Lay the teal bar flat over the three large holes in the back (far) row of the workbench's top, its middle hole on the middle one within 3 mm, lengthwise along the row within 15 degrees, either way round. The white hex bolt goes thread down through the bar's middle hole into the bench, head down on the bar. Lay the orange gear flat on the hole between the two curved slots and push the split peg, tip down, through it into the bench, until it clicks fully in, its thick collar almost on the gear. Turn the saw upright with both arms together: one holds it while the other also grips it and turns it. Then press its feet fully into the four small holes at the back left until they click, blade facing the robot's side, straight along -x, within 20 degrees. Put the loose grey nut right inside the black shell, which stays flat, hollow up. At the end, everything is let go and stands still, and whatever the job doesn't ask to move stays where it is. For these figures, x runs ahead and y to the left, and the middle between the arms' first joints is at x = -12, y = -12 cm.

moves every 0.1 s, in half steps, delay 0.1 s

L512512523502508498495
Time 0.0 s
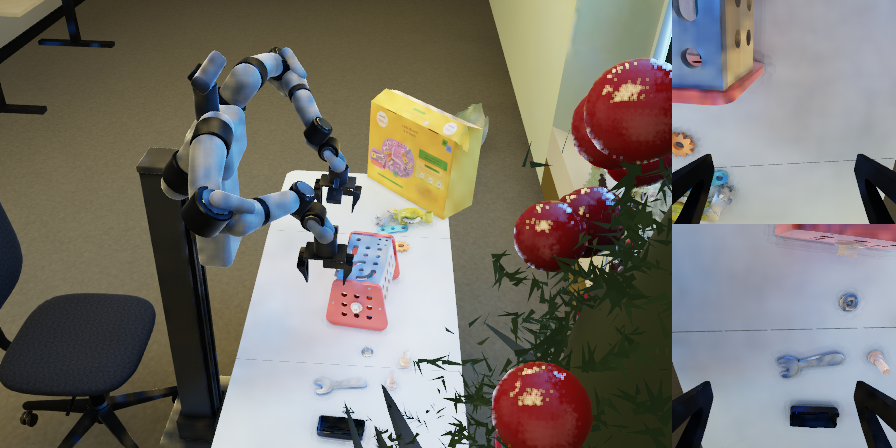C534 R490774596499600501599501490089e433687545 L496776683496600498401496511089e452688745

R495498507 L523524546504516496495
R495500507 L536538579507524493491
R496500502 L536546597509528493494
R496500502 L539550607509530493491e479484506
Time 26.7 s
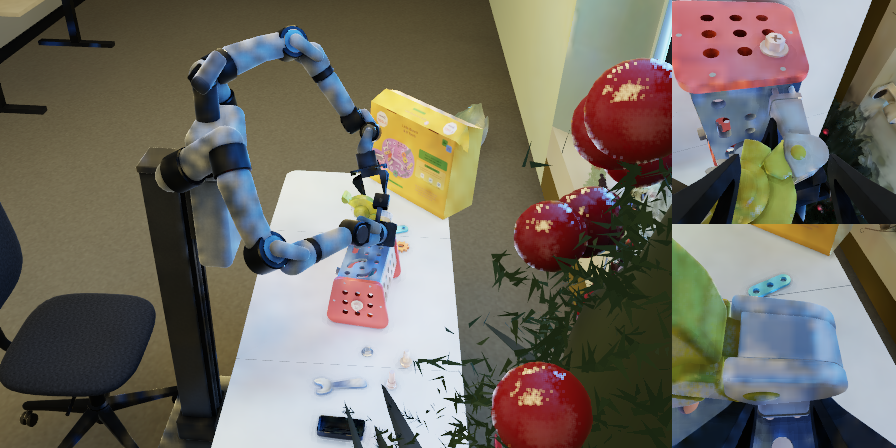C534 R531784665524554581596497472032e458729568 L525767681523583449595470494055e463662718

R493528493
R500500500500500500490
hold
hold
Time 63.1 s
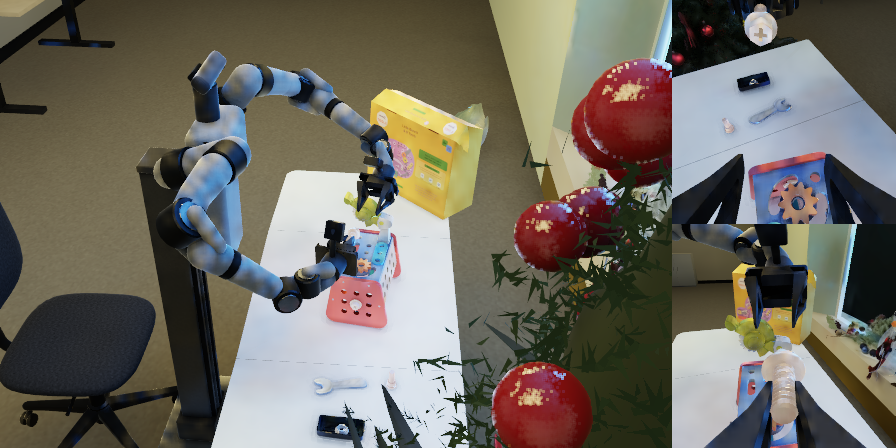C534 R506742602536500593593498464013e421692541 L516746637464539416410507542050e468702735

R539494591 L519482526468494521500
R542494596 L521486528470494521500
R542492594 L521486526470494521500
R534494581 L516488515474496517500
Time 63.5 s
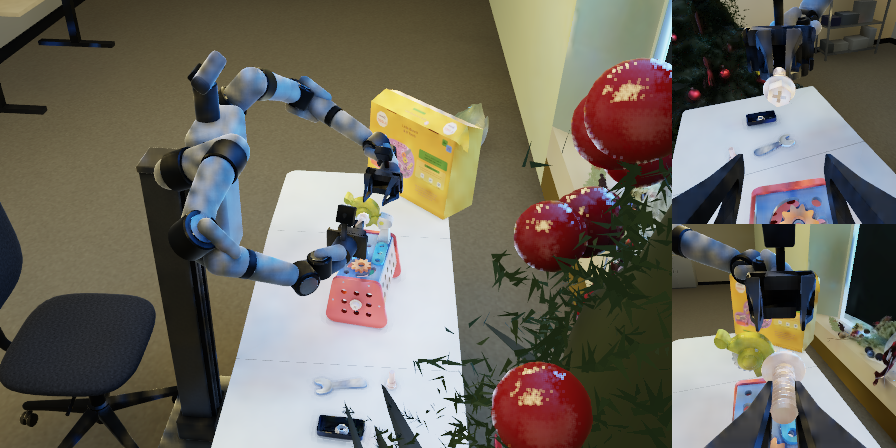C534 R513742619536500593593499464013e426699541 L521742642464515408407503537050e467708736

R529494569 L506492501479498512500
R520494536 L499494486487500507500
R509496511 L496494484494500503500
R506500495 L499494488
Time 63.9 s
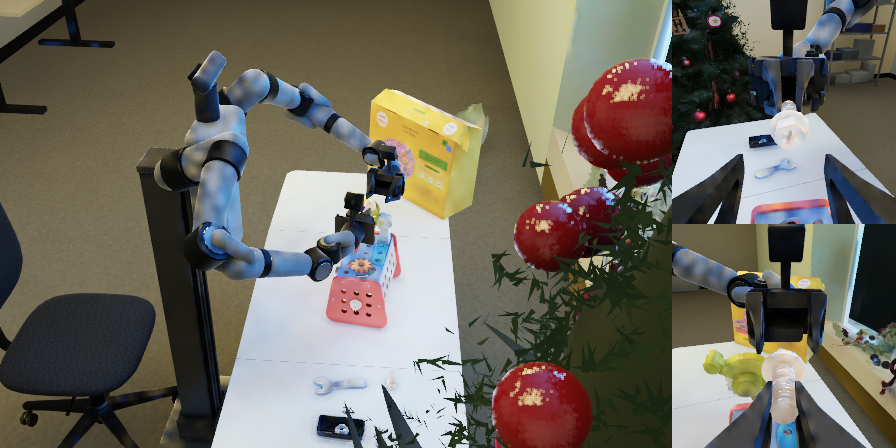C534 R517741631535498594594499465013e431706543 L522741643465502406406500535050e466713735

R506502495 L499496492
R506502495 L501498494
R506502495 L500498496
R506502495 L500498496
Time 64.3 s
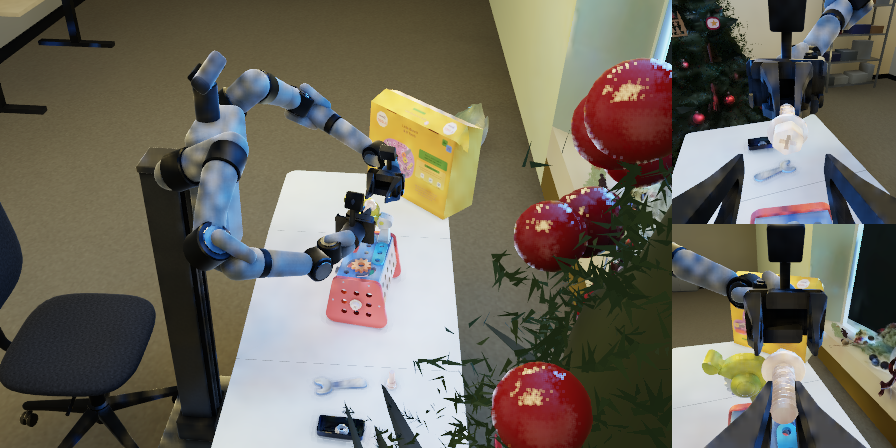C534 R517741631536498593593499464013e431706543 L521741642464501407407501536050e467713735

R504502496 L502498496
hold
hold
hold
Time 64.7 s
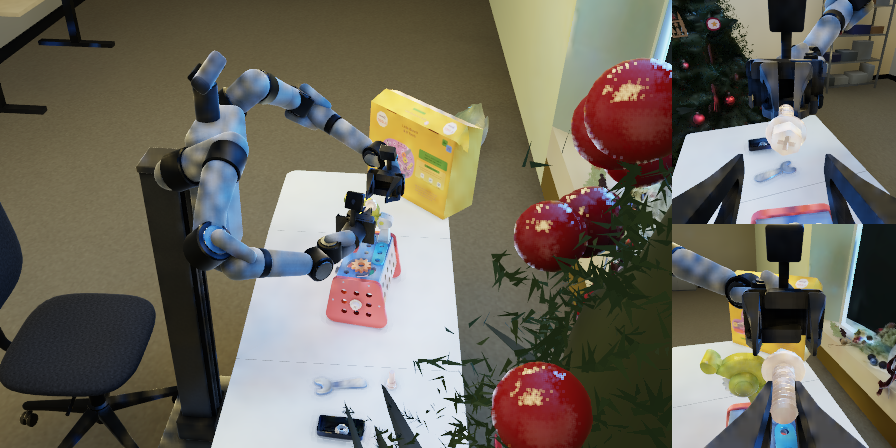C534 R517740630536498593593499464013e431706543 L522741642464501407407501536050e467713735

hold
L497500494500500502493
L495500490500500500493
L491500489
L491498491
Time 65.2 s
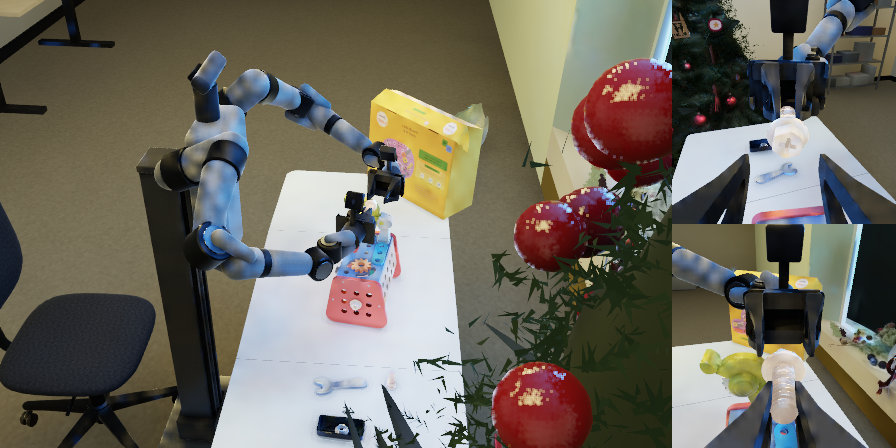C534 R517740630536498593593499464013e431706543 L521741641465500406406501535043e467713735

L493500491
L493502491
L493502489
L493500489
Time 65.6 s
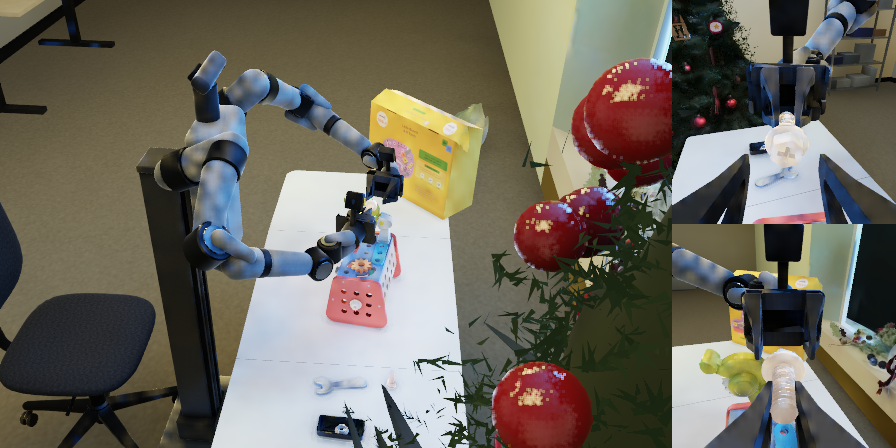C534 R517740630536498593593499464013e431706543 L520740639465500406406501535043e467714735

L493500491
L493502491
L493502491
L493502491
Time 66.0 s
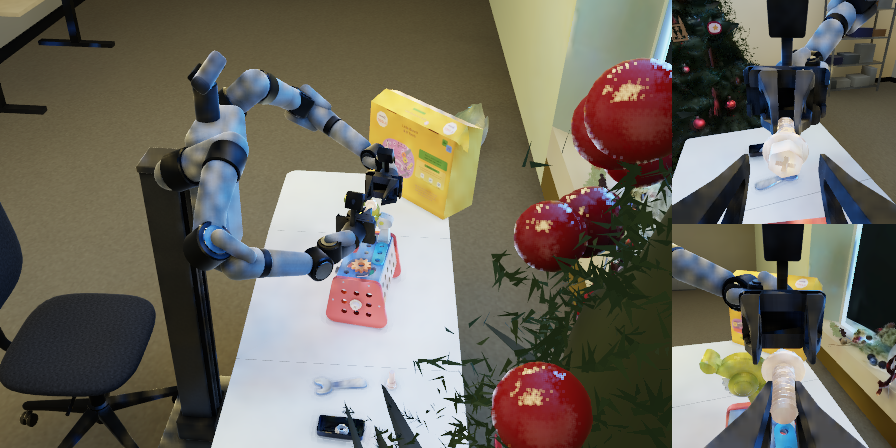C534 R517740630536498593593499464013e431706543 L520740638465500406406501535043e467714734

L493502489
L495504490
L495504494502500500460
L496504498502500500460
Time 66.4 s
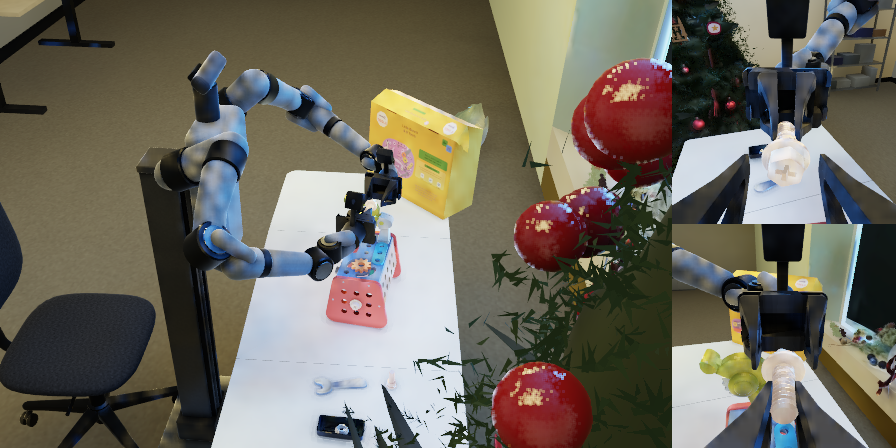C534 R517740630536498593593499464013e431706543 L519740636465499406406501535036e467714734

L496504500502502500470
L498504500502502500478
L498504502502502500478
L498502500502500500478
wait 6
R500500500500502500527
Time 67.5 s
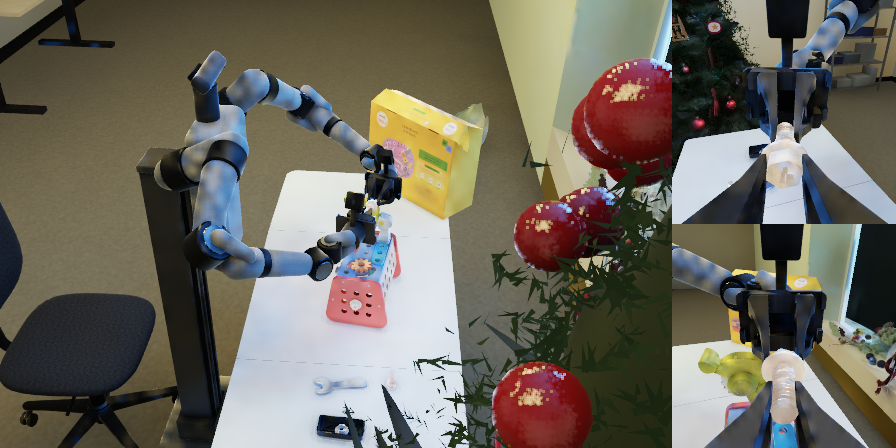C534 R518741630536499593593498464013e431706543 L519740636465500406406501535022e467714734

R500500500500500500527 L500500500
R500500500500500500523
R500500500500500500505 L508496503
R495500488 L512496515
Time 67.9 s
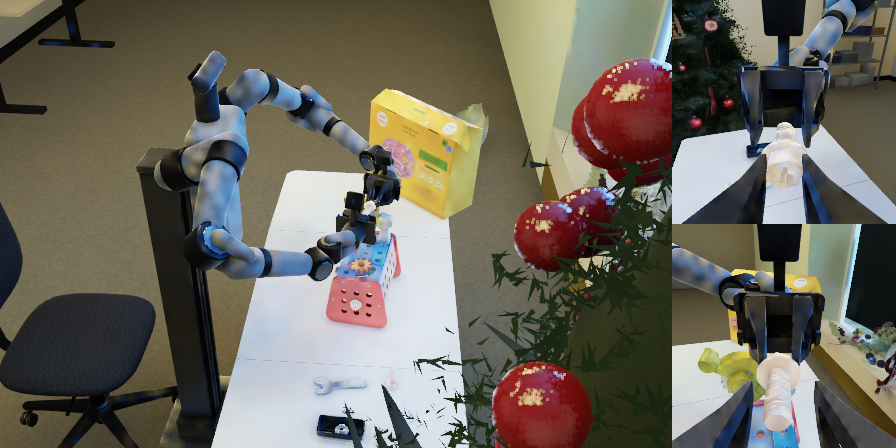C534 R518741630536499593593498464038e431706543 L518740635465501406406501535022e467714734

R489502475 L515494527502498500490
R488510459494500501500 L517474532510496495490
R487514451492500503500 L518458534517496490490
R495528446482498506500 L513428525525494485490
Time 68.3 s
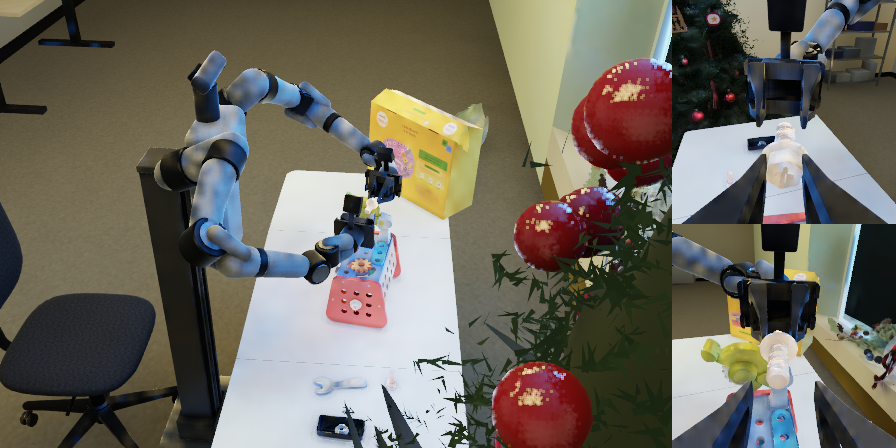C534 R516742625536502593593497464038e429703542 L520739639465505406406500535022e466710736

R503538445475498509500 L509414513532492483490
R512550442467498509500 L507406509536492480490
R515552444463496510500 L507406509536494478490
R517556444461496510500 L505418512536494480490
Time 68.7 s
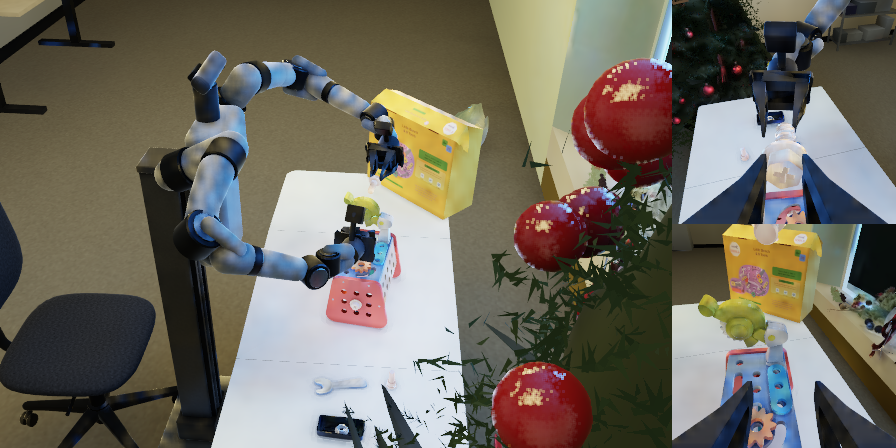C534 R516750615534520592594497466038e428698542 L521723642471529409405503531022e463692739

R517556444461498510500 L505424510536492480490
R517554446463496510500 L507460507536492480490
R515554448463496510500 L507492507536492478490
R517554450463496510500 L505540506536492480490
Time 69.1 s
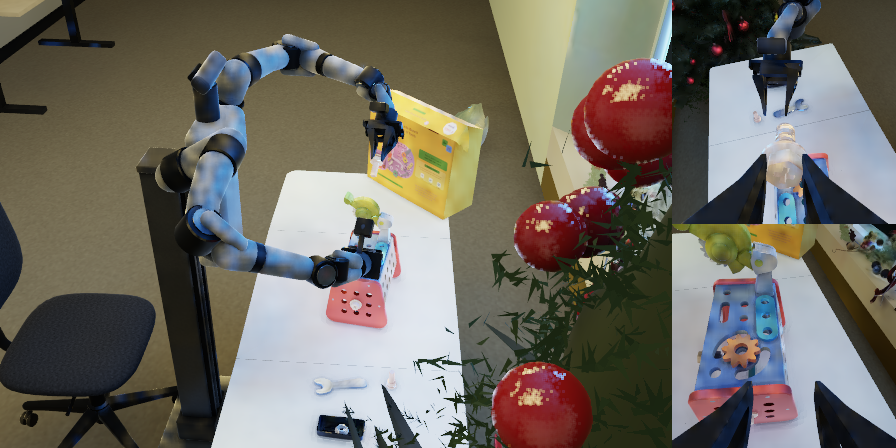C534 R519762604530547583595495468038e429696542 L522712643480555419404508528022e460678739

R517552452463496510500 L501572506536494482490
R519552452463496510500 L502584504537494484490
R519552452465496512500 L502584500535494484490
R517552450465496512500 L500578496534496481490
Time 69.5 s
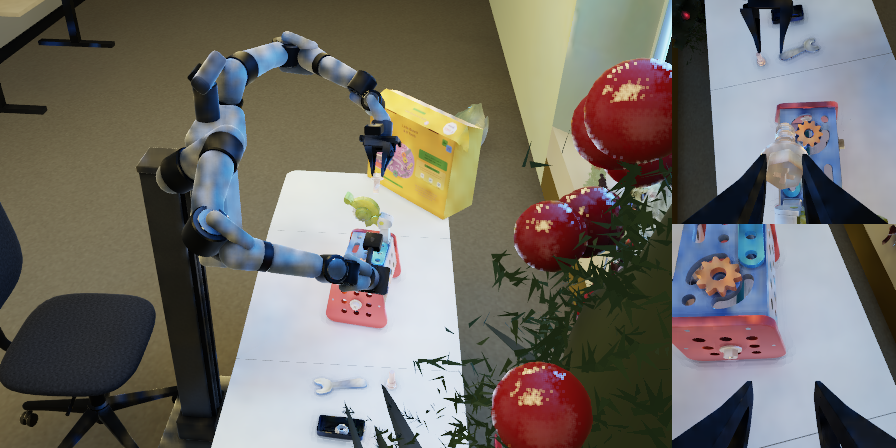C534 R522773594524569568596494472038e432697543 L522728646492576436404511525022e460676737

R517552450463496510500 L500580498534496481490
R517552452463496510500 L502582498534496482490e530520479
R518552454465496512500 L502582498534496482490e535524472
R514556454465496514500 L500584496532496483490
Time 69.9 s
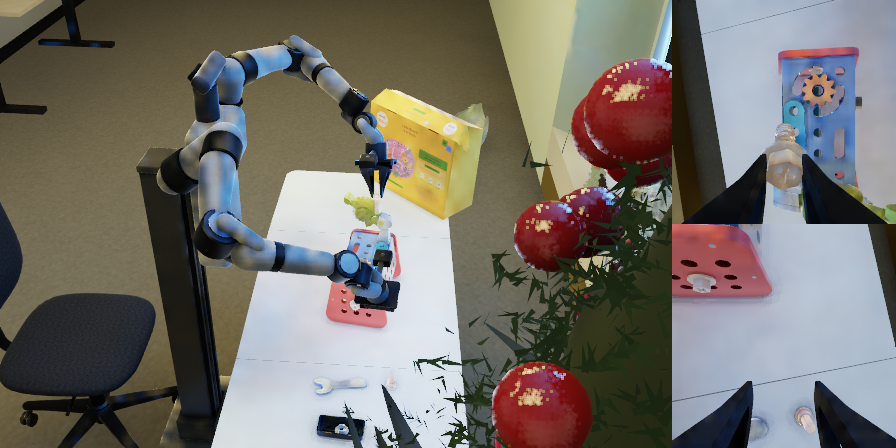C534 R526783582518586547597494475038e438700545 L523745648506590458404517524022e464678733

R514558454465496514500 L494590497535496484490
R516556456465496512500 L501580494532496483490
R514554456463496512500 L503580494532496483490
R512554459465496512500 L506570495527498485490
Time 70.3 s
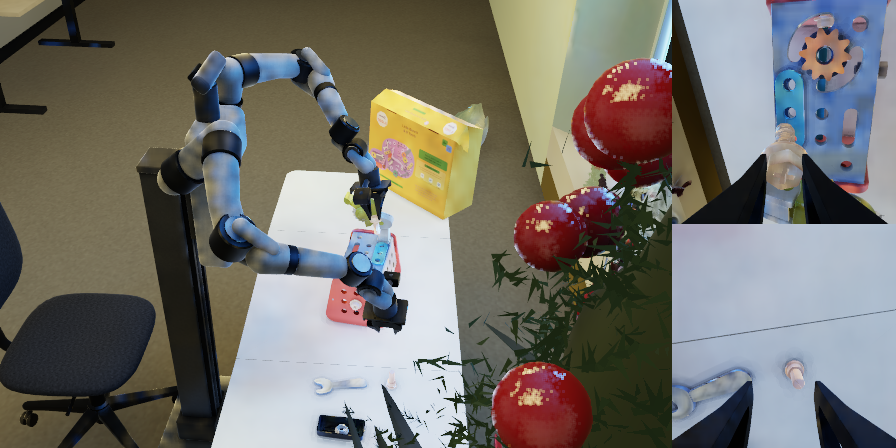C534 R529795571509597523598496479038e445705549 L523763649517597481405521525022e472683726

R514554460467496511500 L501562492519500490490
R511550471475498509500 L501544492510500495490
R506548483483498508500 L502532496506498497490
R502540496492500505500 L504514498
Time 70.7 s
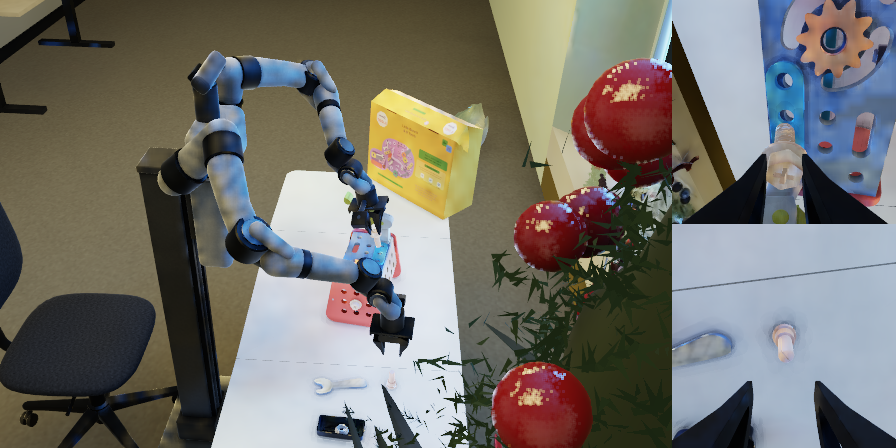C534 R532805563504600502598497481038e451710554 L523774648523597494407524526022e477688719

R498534500 L502506498
R494524503
R496512500
hold
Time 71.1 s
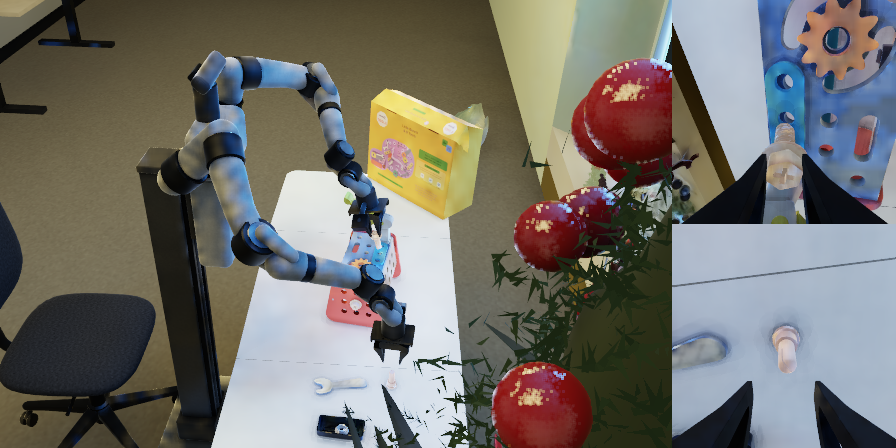C534 R531810563501600500598499481038e454713556 L523775648523597495407524526022e478689718

hold
hold
R498504502
R498504502
hold
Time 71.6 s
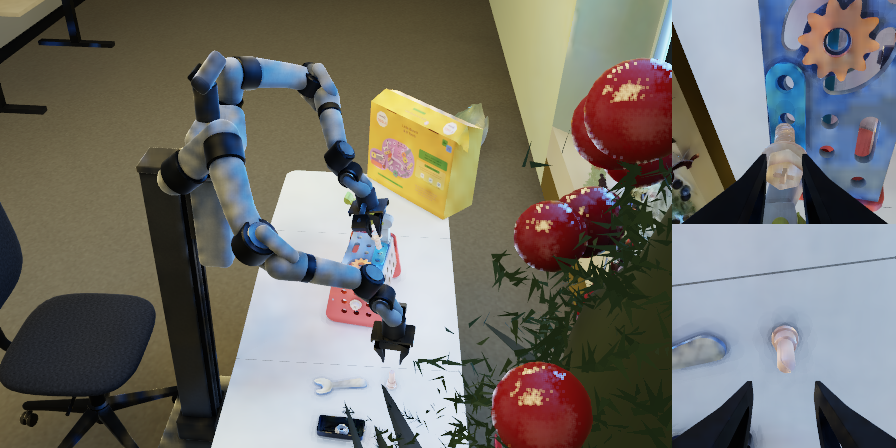C534 R531810563501600500598499481038e454713556 L523775648524597494407524526022e478689718

hold
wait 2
L502504498
L504508498
L502510498
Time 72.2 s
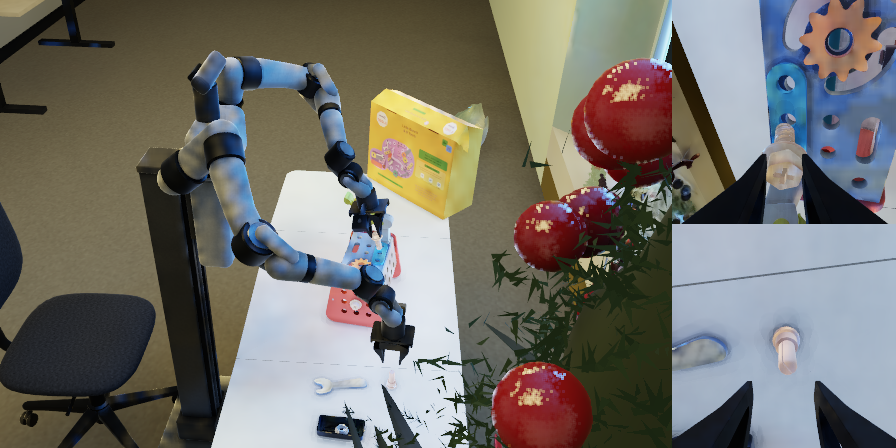C534 R531810563501600500598499481038e454714556 L524775648524597495407524526022e478690718

L502510496
L502506496
L500506496
L500506496
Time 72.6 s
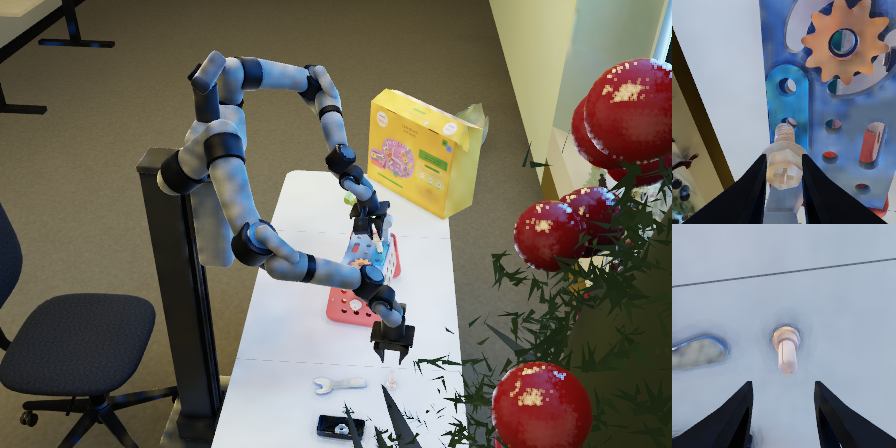C534 R531810563501600500598499481038e454714556 L524777648524597495406524526022e479691717

L500508496
L500506496
L496502500
L492500503
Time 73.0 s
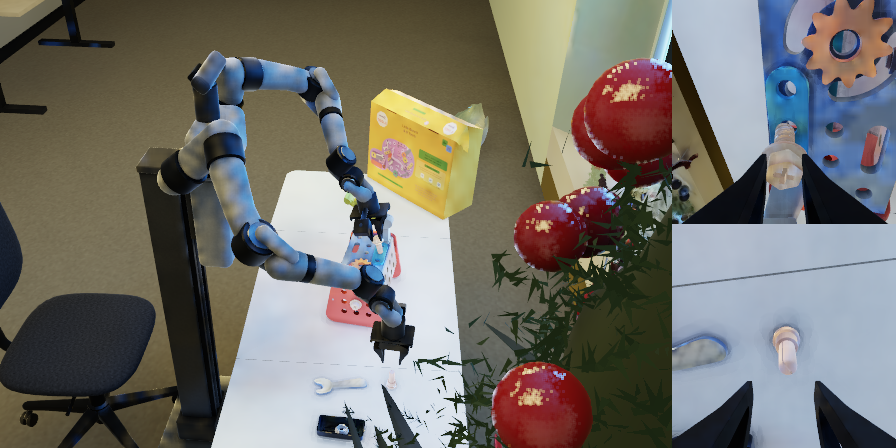C534 R531810563501600500598499481038e454714556 L524778648524597495406524526022e479692717

L492500505
L490500503
L490502505
L494500501499500506490
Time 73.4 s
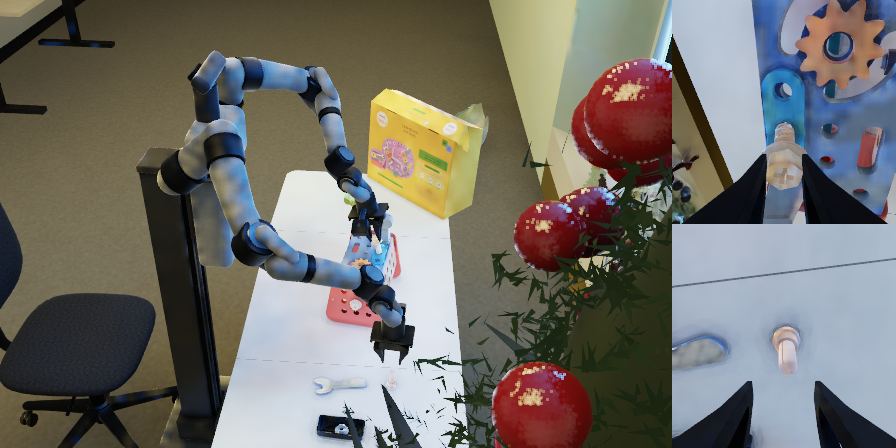C534 R531810563501600500598499481038e454714556 L523778648524597494407525527022e479692717

L500500500501500512490
L504500500504498518490
L505500493504500520490
L503494488502502516490
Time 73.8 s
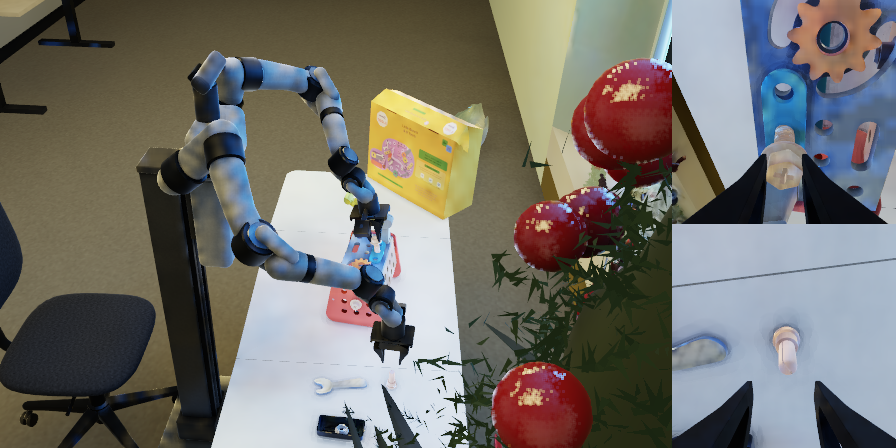C534 R531810563501600500598499481038e454714556 L523780649517599498405517526022e479691716

L501496490499502512490
L497498492499500508490
L497500492
L495502492
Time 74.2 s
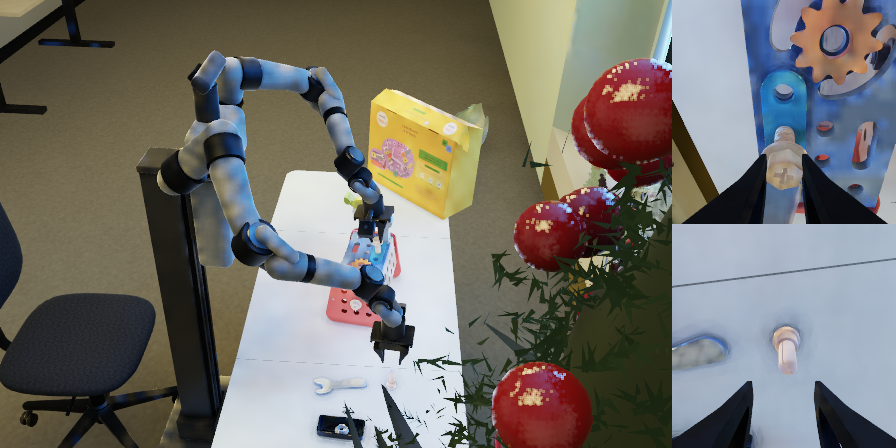C534 R531810563501600500598499481038e454714556 L524780649512599499404511526022e480691714

L497504494
L498502496
L498500496
L496500496
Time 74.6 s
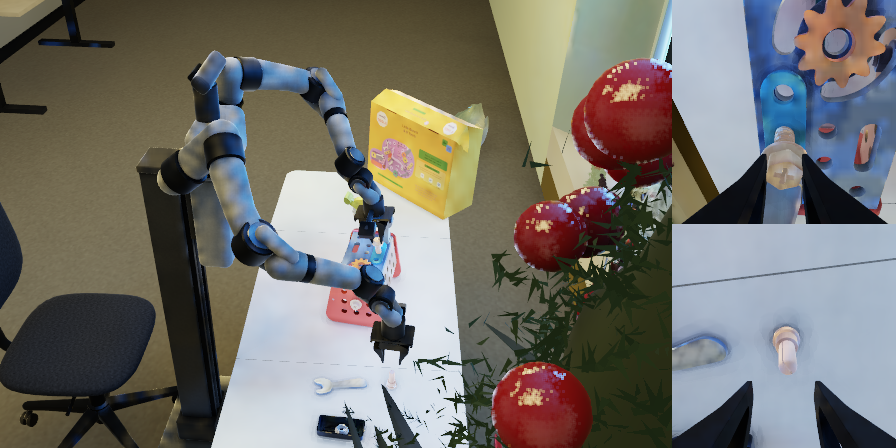C534 R531810563501600500598499481038e454714556 L525780648511599498404511526022e480691713

L496500496
L496500496
L496500496
L496500498
L496500498
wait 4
L498504498
L500508498498500504490
L504510500
L502508500500500504490
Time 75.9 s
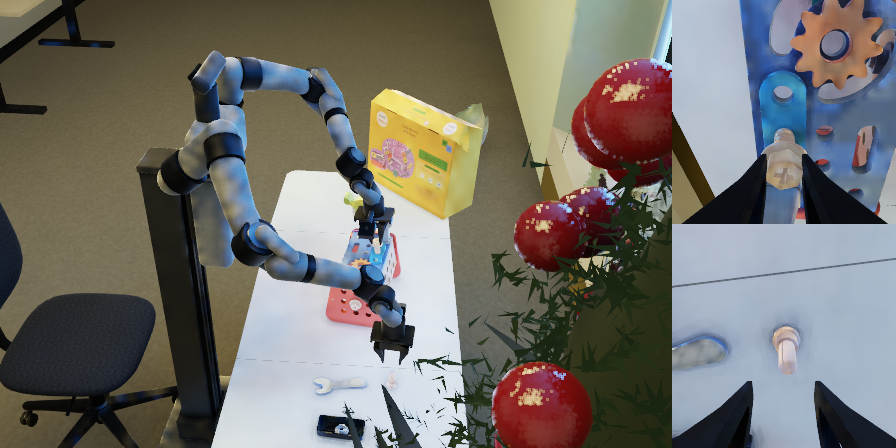C534 R531810563501600500598499481038e454714556 L524781648509600497404509526022e480691713

L502506498
L502508498502500504490
L502510498
L502508498502500502490
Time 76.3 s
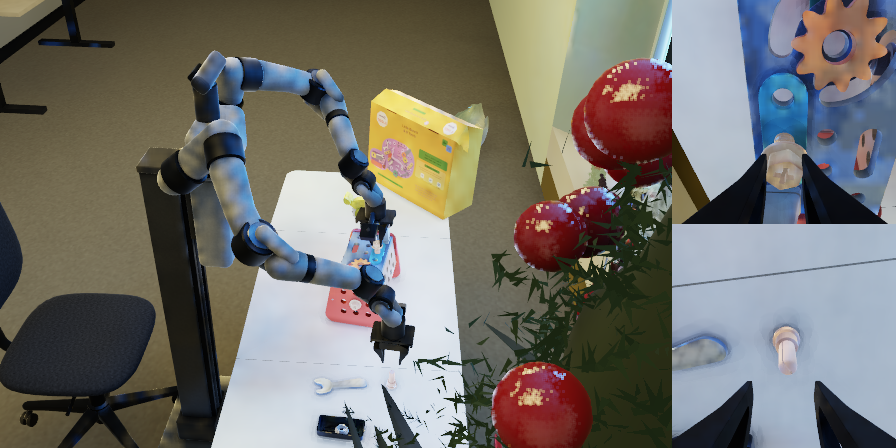C534 R531810563501600500598499481038e454714556 L524783648506600498403507525022e481692713

L502508498500502502490
L504508498500502504490
L504510498502500504490
L504508498
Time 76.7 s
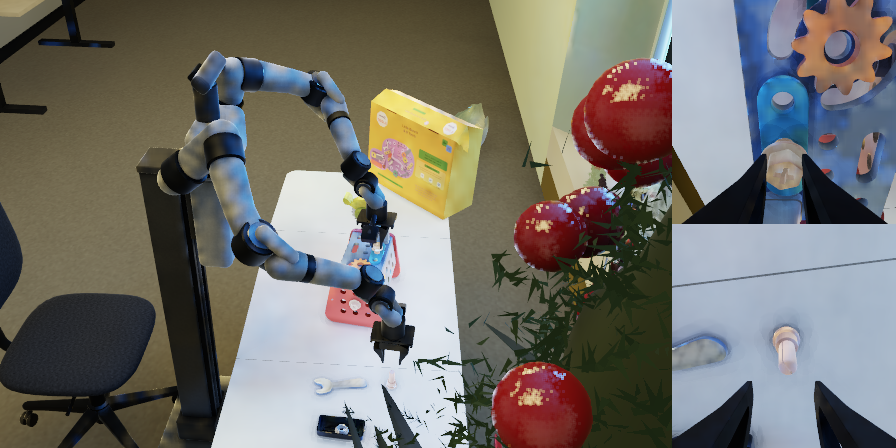C534 R531810563501600500598499481038e454714556 L524784648503600498403504526022e481693712

L502508498
L504508500
L504510500
L504508500
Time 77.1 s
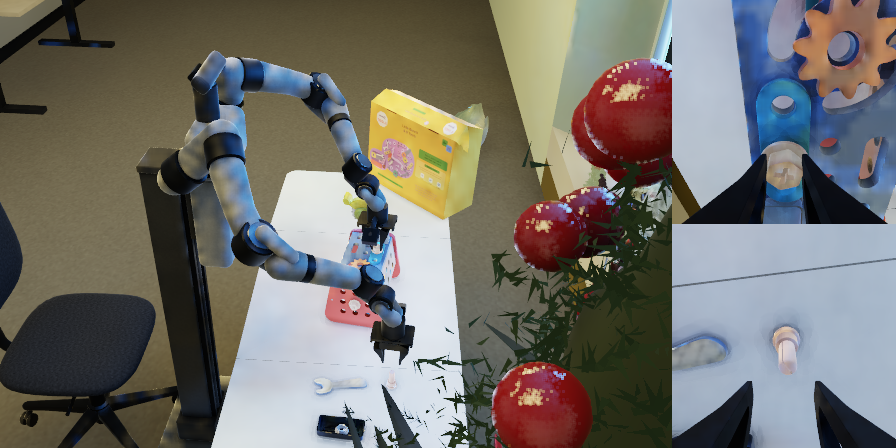C534 R531810563501600500598499481038e454714556 L524786648502600499403502525022e482694711

L504508498
L506508499
L504510500
L504506500
